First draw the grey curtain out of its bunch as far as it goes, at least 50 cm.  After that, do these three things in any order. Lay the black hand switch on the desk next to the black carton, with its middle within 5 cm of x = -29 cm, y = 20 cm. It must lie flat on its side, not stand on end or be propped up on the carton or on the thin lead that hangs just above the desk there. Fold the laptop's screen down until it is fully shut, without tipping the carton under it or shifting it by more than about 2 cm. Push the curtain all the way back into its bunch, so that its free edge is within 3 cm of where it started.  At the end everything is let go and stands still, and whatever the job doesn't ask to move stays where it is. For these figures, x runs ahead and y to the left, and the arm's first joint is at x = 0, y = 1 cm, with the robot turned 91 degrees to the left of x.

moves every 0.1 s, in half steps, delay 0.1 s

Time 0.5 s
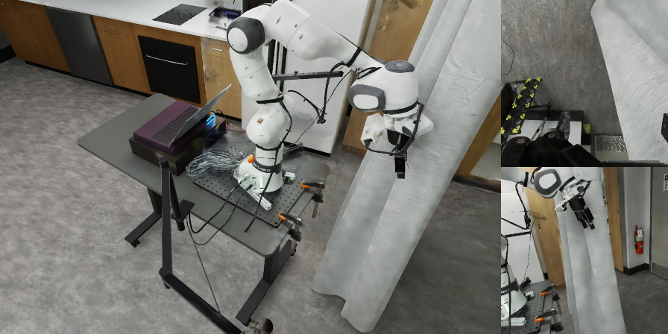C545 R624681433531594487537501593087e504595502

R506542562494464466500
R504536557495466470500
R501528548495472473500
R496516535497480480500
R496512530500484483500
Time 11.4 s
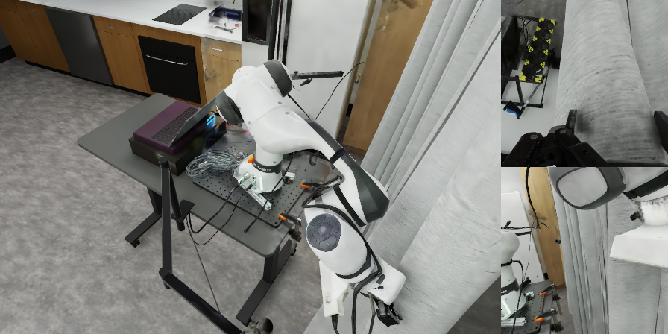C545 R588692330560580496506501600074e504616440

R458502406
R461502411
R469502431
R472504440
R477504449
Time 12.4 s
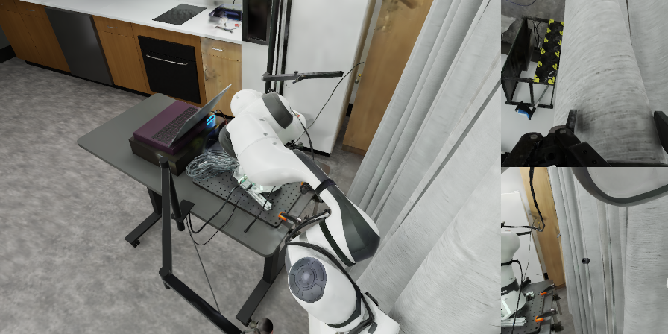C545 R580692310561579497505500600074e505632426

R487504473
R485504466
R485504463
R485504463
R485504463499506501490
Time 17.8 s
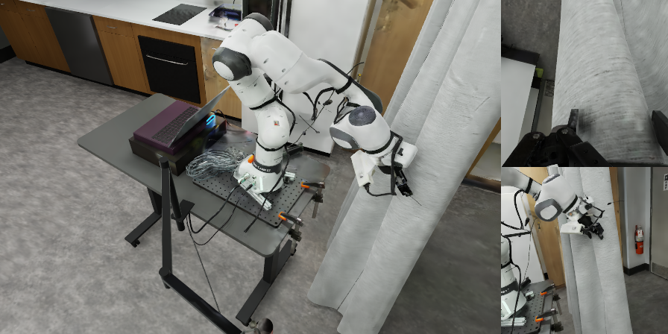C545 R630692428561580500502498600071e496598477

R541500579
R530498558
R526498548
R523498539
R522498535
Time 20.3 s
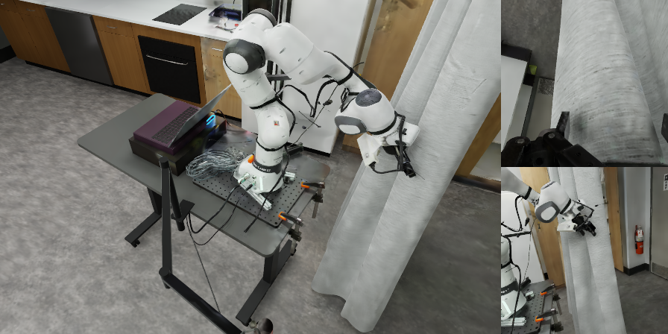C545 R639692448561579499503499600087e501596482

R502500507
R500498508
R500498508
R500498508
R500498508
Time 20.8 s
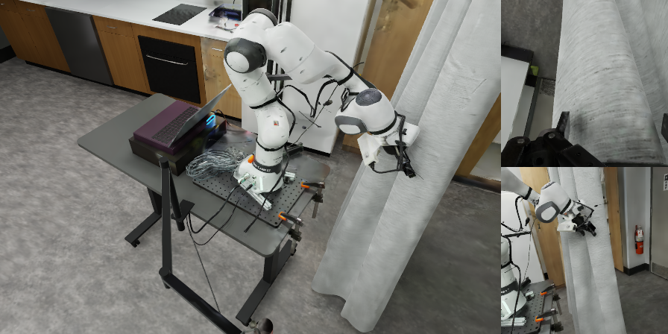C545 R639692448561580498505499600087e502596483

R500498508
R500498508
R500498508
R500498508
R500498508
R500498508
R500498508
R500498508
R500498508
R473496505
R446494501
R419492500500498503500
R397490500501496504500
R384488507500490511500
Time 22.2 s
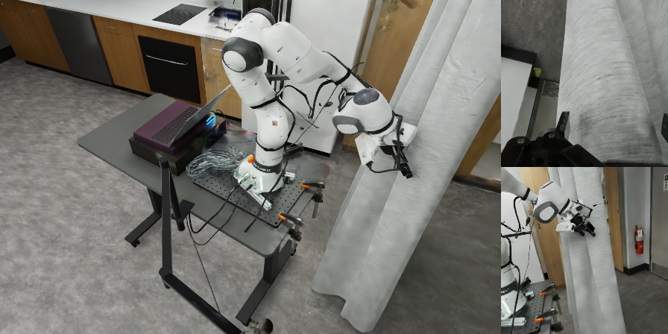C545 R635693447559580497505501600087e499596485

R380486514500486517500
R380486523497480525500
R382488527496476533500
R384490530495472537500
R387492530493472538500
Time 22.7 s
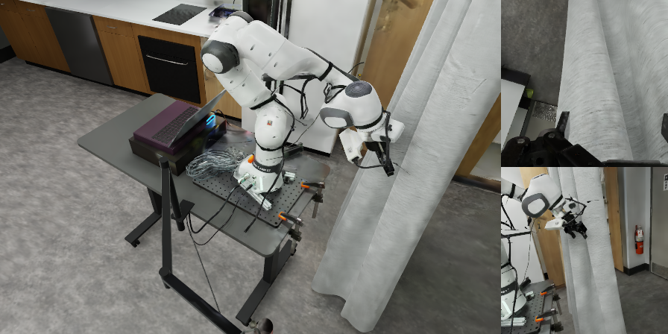C545 R616692450545589502495501600087e483602493

R397492531491472535500
R404492535491472533500
R413494544489472528500
R420494551490474524500
R427496557490474521500
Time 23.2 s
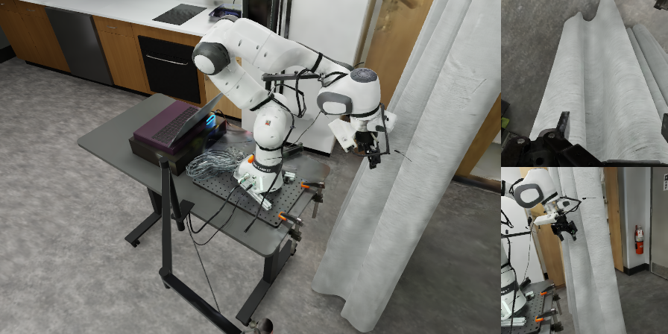C545 R602692458525597503479503598087e476606498

R433500566490474516500
R436504574490474513500
R437506581492474511500
R440506584492474511500
R442504586493476510500
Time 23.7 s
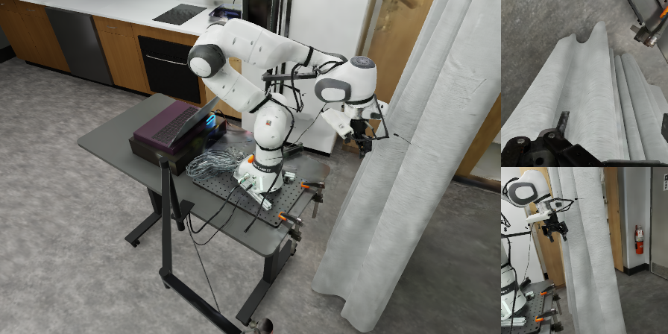C545 R595692470515599500466505594087e470611500

R442504586494478509500
R442504588496480507500
R440502590497480506500
R440502590497480506500
R439500588499480504500
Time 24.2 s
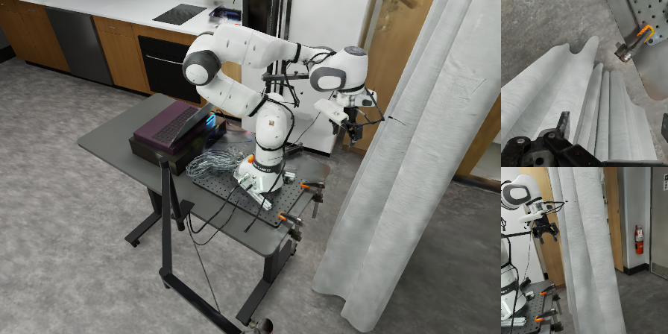C545 R588693485509600496452508587087e463617497

R439500586499480504500
R437500584500480503500
R439500583500480503500
R437498581501482501500
R437498581501482501500
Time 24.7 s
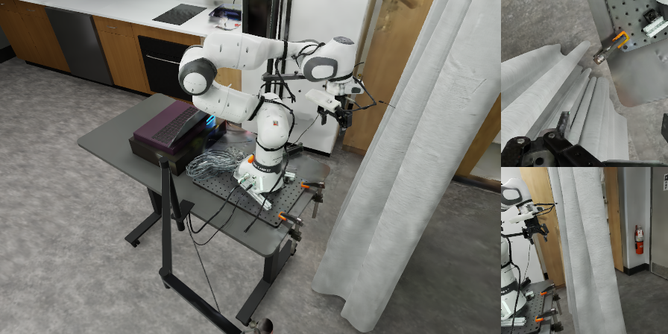C545 R580692501506600494441509580087e457624491

R436496580501482501500
R436496577501482501500
R436496577501482501500
R437494576501480501500
R440492570501482501500
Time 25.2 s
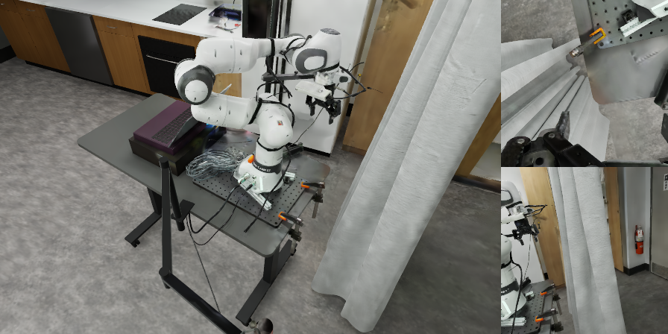C545 R571692517506600493430509571087e454629482

R444492563503484503500
R450490552501488504500
R462490533501492504500
R468490527501494504500
R469490526501494504500
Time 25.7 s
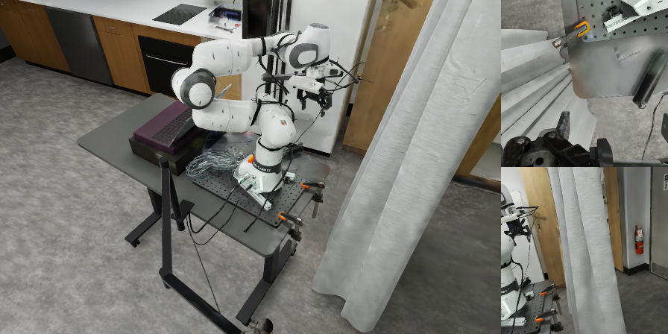C545 R565691526507599493425510565087e454631476

R469490526501494504500
R469490523501494504500
R471492522503496506500
R471492522503496506500
R472492520503496506500e494508503
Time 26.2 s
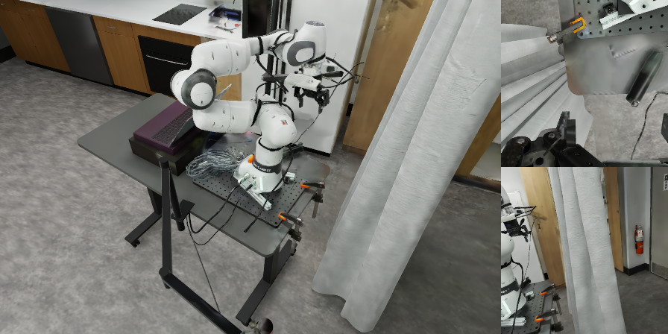C545 R563691530508599493423510563087e454631474

R473492519502496507500e494508506
R476492513500496506500
R479492507
R482494504503498506500
R483494503503498506500
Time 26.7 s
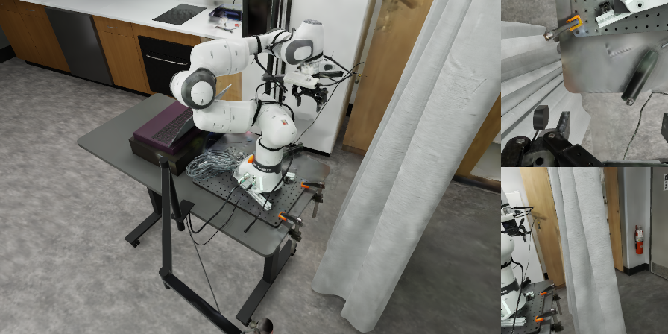C545 R561691532508599493422511562087e454631474

R483494503503498506500
R484494502503498506500
R487494502
R492494500
R497496497
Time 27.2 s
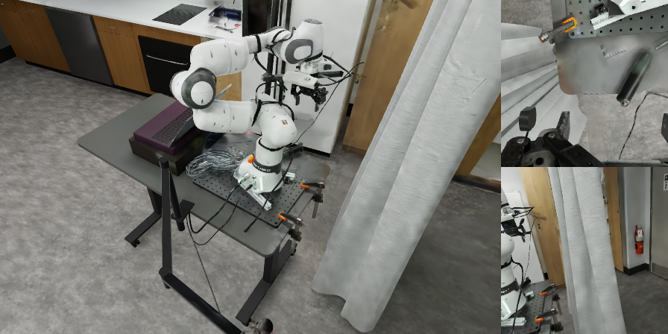C545 R560690533505600493422508562087e454631474

R500498497
R501498496
R501498496
R501500496
hold
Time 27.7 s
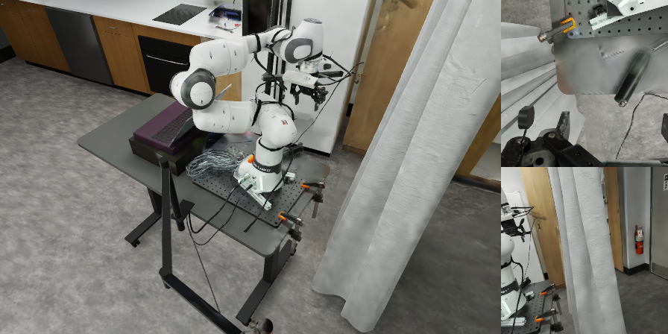C545 R559690533505600494421508561087e454632475

hold
hold
hold
hold
hold
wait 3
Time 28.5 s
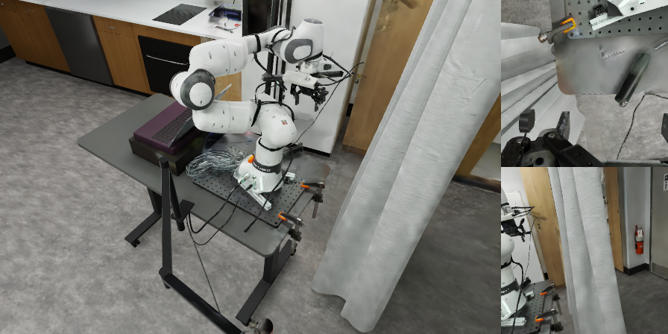C545 R559690532505600494421508561087e453633474

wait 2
R476492502500486500500
R449484503500472503500
R425476505500460503500
R412470510500454503500
R408466508501450501500
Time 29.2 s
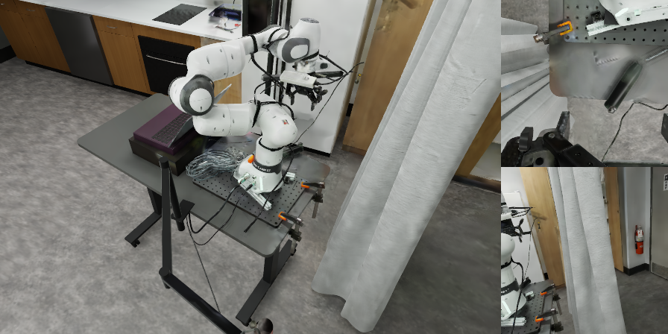C545 R551688532503600494413506548087e454637468

R408466508501450501500
R410466507503450503500
R411466505503452503500
R412466504501452504500
R412466504500452503500e553522414
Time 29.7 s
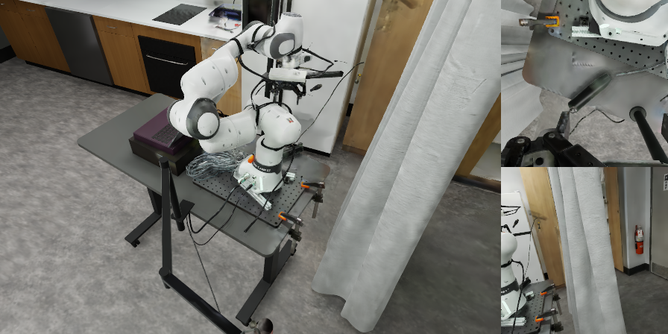C545 R536684533502600496402503521087e457646453

R411466505500452503500e561512417
R410468507500452503500
R410470507500452503500
R411472508500452503500
R412474510500454500483e567488445
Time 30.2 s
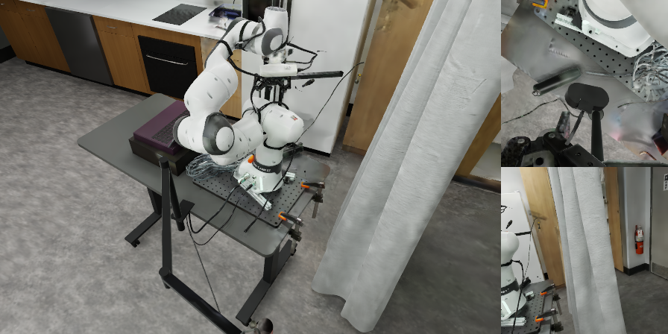C545 R518679535499600499401499487087e467650438

R412476512500454500483e567482451
R411478514500456500471
R410480515500456500481
R410482518500456500471
R410482521499456501478e563452481
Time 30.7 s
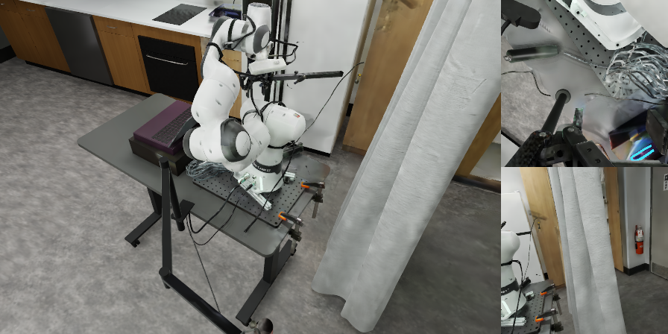C545 R502676537497600503409499459054e478650430

R411482522499456501474e563442486
R410482527499456501484
R413482529500458503472
R421484529500464500480
R434486528500470500489
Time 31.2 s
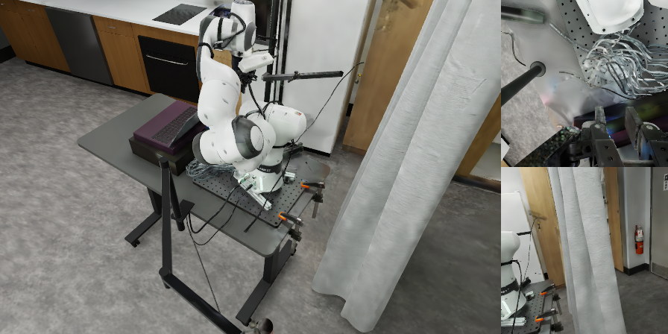C545 R488674539495600504421498438020e485647426

R455490523499480499500
R461492523499482499486
R465492522500484500486
R463492520500484500488
R465492519500486500500
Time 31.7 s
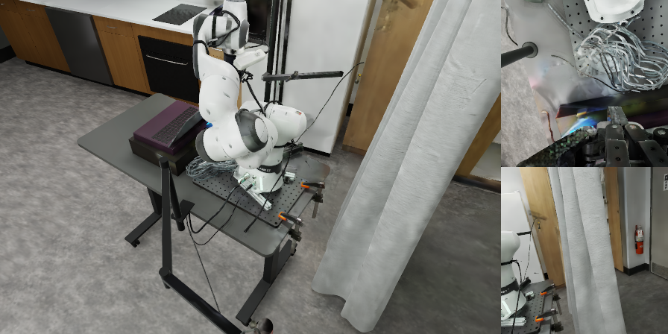C545 R481673541494600504430498429001e487643427

R466494517500488500500
R469494517499488499500
R469494517499488499500
R472494517499490499500
R476494516499492499500
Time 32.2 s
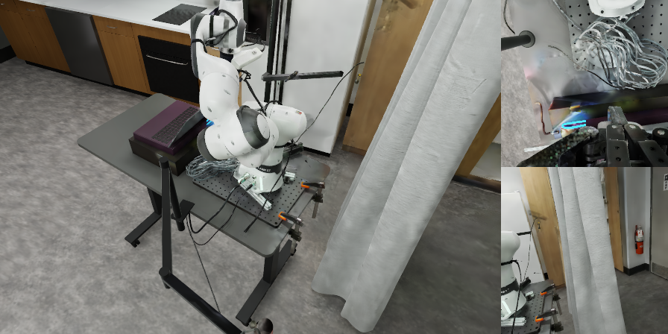C545 R477673542493600504435498424000e489641427

R480496514
R485496513
R485498513
R487498513
R487498513
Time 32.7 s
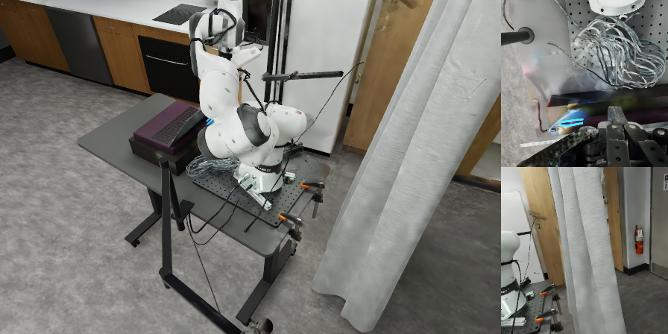C545 R476672542493600504437498422000e489640427

R487498510
R492498506
R496498504
hold
hold
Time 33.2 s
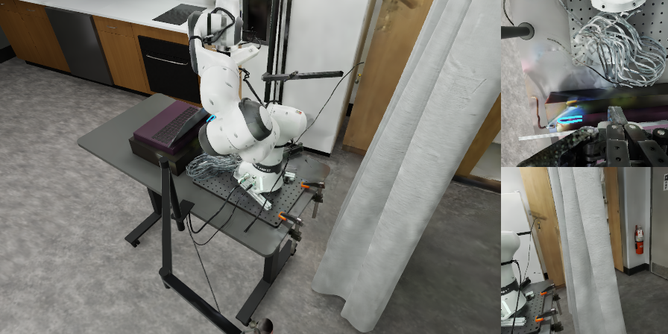C545 R474672544493600503438498421000e490637428

R503500497
R504500499
R504500499
R504500499
R504500499
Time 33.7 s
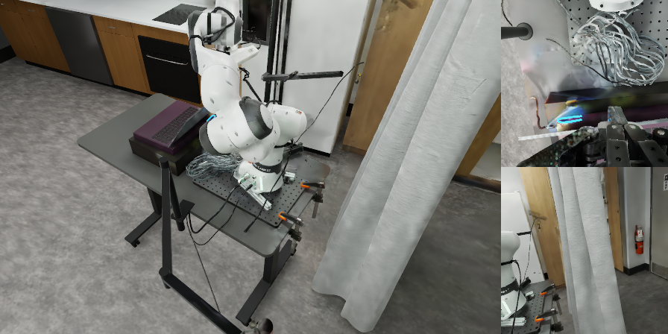C545 R474672544493600503438497422000e491636429

R504500499
R504500499
R504500499
R504500499
R504500499
R504500499
R504502499
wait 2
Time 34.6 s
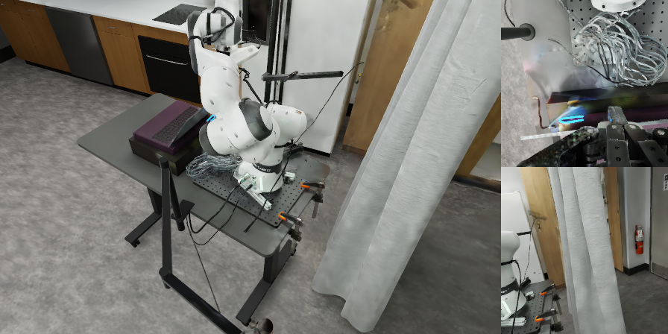C545 R475672544494600504437499422000e491637428

hold
R490530496501494501500
R479558493501488501500
R469582492503482503500
R469572495504482504500
R465574496504482507500
R459576499506480508500
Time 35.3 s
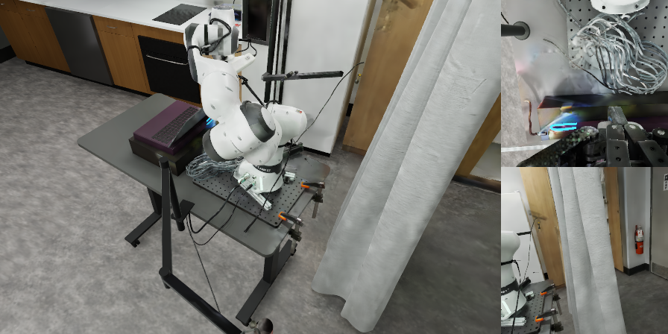C545 R471683542496600502443499418000e493639426

R455578501506480508500
R451558511504484507500
R446534518504488507500
R447508523504492507500
R445494525502494507500
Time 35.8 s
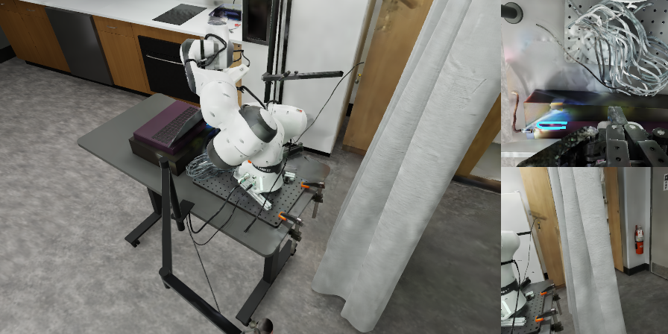C545 R466693543495600505448501414000e494641425

R437478531499494507500
R426466536496496507500
R414460545494498509500
R403456551494498509500
R388452555496498510500
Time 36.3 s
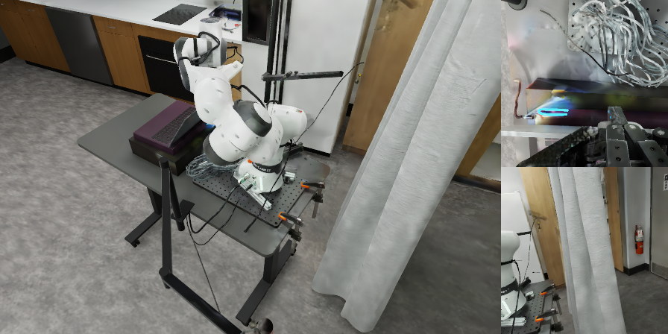C545 R460690546496600506450503413000e491639427

R378452560496498510500
R371456561497500511500
R366462563496500513500
R365470564497500514500
R362476564496498516500
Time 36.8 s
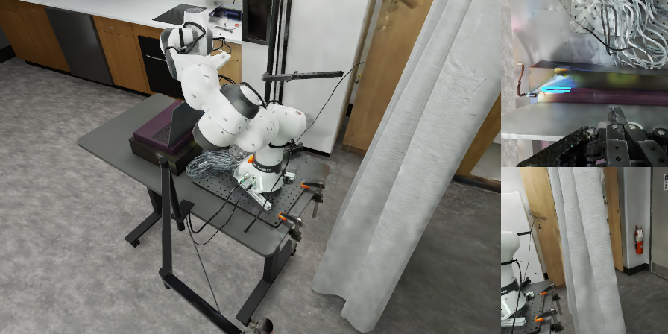C545 R447685554498600506450504413000e483632436

R364484563496498516500
R364488563496498516500
R365494561496498516500
R365496561496500516500
R366502560497500517500
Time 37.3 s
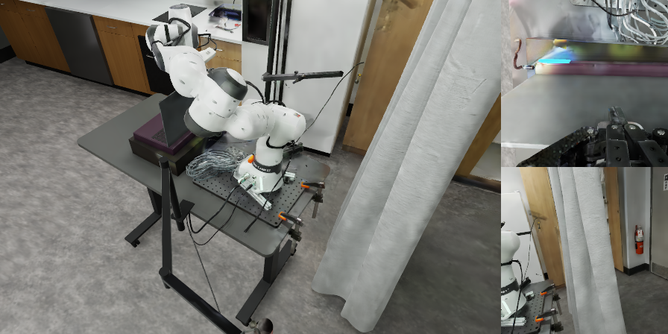C545 R432686562499600505451504413000e475626447

R366506560497500517500
R368512558499500518500e469468584
R371516558499498518500e469472584
R375522554497498517500
R378524551497500517500
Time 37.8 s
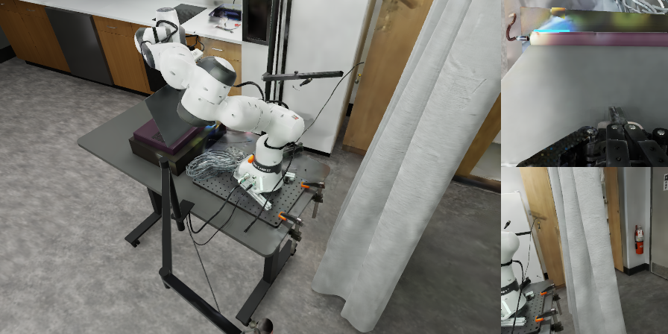C545 R418691571499600506451504413000e468624458

R382532550497500517500
R385536547497500517500
R390542544499500516500
R394546542499500516500
R400550539499500516500
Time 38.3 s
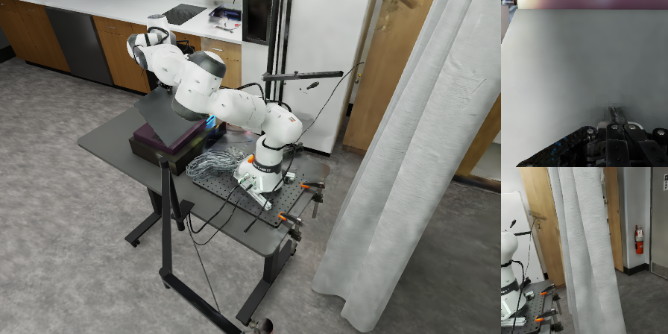C545 R404702579498600505451503413000e460626469

R404554538500500514500
R407556535499502513500
R410560535500502511500
R414564534502500510500
R416568532503500511500
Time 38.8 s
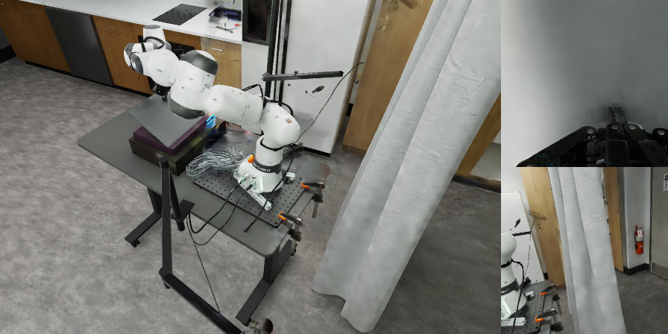C545 R395715583496600502451500413000e454631477

R420570531504500510500
R425568528504500510500
R434546525504500510500
R441540521504500510500
R445534519504500513500e486522520
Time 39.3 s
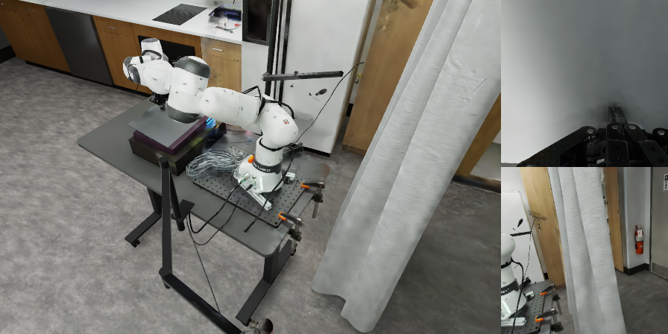C545 R390729586497600503451501413000e449638481

R448530516504500513500e489518520
R451520513503500511500
R453514510503500511500
R453510510503500511500
R500500500500500500500
